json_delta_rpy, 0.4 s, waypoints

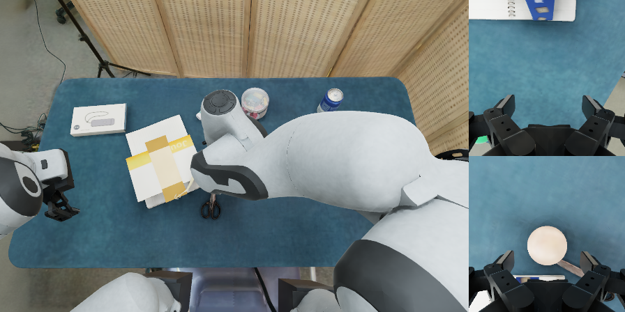R 435 66 76, 0 1 -100, -89 -45 0, 85. L 268 453 175, 0 -2 -100, -89 -45 1, 85. Camera 147 17 839, 37 2 -93, 6 -100 1

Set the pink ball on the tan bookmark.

{"right": {"position": {"x": 0.3, "y": 0.2, "z": 0.0}, "rotation": {"roll": 0.0, "pitch": -0.1, "yaw": 0.0}}, "left": {"position": {"x": -7.0, "y": 9.8, "z": 6.4}, "rotation": {"roll": -0.1, "pitch": 0.1, "yaw": 0.0}, "grip": 0.99}}
